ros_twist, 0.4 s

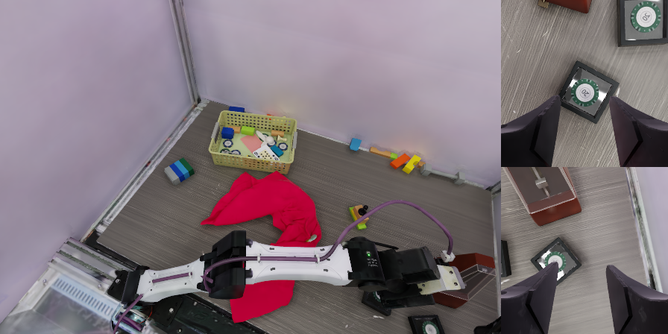R 210 -444 167, 74 -18 -65, -24 -97 1, 50. L 255 -274 104, 28 -64 -72, -91 -41 0, 51. Camera -12 -10 803, 53 23 -82, 40 -92 0

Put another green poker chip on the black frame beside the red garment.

right_twist: {linear: {x: 0.000, y: 0.000, z: 0.000}, angular: {x: 0.00, y: 0.00, z: 0.00}}
right_gripper: {position: 0.050}
left_twist: {linear: {x: -0.037, y: 0.086, z: 0.059}, angular: {x: 0.01, y: 0.00, z: 0.00}}
left_gripper: {position: 0.051}
